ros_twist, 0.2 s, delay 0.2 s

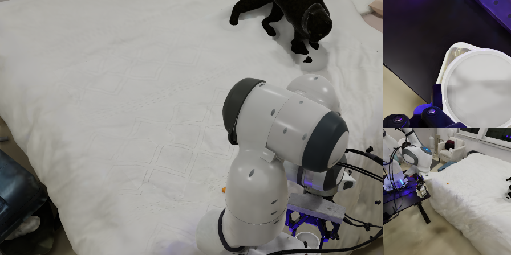R 128 -249 179, -20 20 -96, 72 69 -1, 67. Camera -607 420 1454, 67 -31 -68, -42 -91 0

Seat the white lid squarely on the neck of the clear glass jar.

twist: {linear: {x: -0.003, y: 0.002, z: 0.002}, angular: {x: -0.01, y: 0.01, z: -0.33}}
gripper: {position: 0.027}
